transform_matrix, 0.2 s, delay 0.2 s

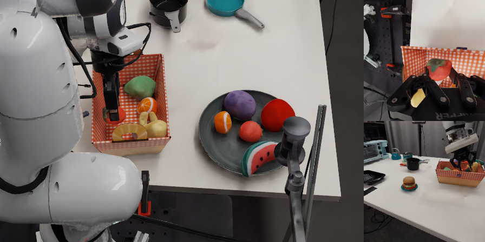R 362 -23 92, -41 -5 -91, 91 9 -41, 48. Camera -388 -197 1107, 58 1 -81, 2 -100 0
matrix: -0.099 0.908 -0.408 0.362 0.995 0.087 -0.048 -0.023 -0.008 -0.411 -0.912 0.092; gripper: 0.048

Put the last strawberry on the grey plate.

matrix: -0.393 0.844 -0.365 0.371 0.920 0.362 -0.153 -0.099 0.003 -0.396 -0.918 0.163; gripper: 0.008
